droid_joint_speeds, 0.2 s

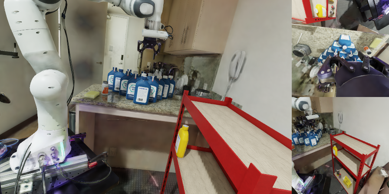R joints -26 -18 12 -110 19 104 -69, 515 -46 329, 25 19 -95, -75 65 -7, 74. Camera -196 -661 342, 75 61 -27, 66 -74 15

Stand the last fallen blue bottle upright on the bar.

done
